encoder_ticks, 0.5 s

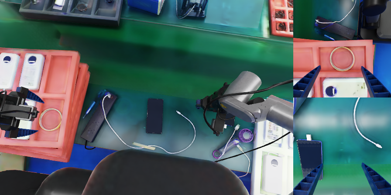R joints -62 -63 83 -98 110 -58 -34, 343 -249 84, 0 0 -100, 1 100 0, 87. L joints -47 123 -80 -118 -48 -44 14, 197 388 247, 3 -34 -94, -100 -3 -2, 95. Camera 142 -3 948, 24 3 -97, 14 -99 0
1344,1328,2991,929,3297,1392,1664,87,1518,3450,1135,703,1502,1547,2208,95

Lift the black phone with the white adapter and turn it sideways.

1365,1263,2980,1005,3218,1429,1531,88,1518,3450,1135,703,1502,1547,2208,96
